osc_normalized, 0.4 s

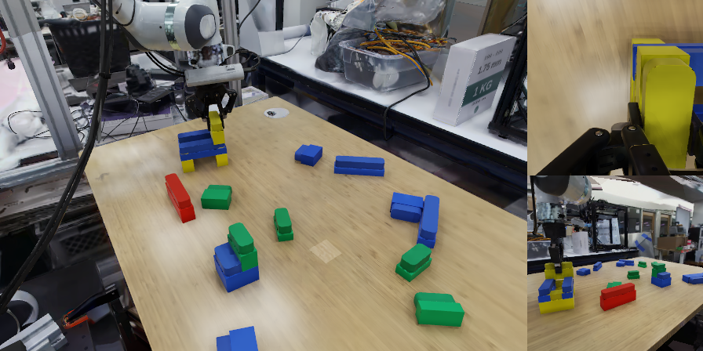R 572 420 109, 0 0 -100, -95 32 0, 32. Camera 222 -383 512, 44 71 -56, 83 -55 -5

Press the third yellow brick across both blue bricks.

[0.001, -0.003, -0.064, 0.000, 0.000, 0.000, 1.00]
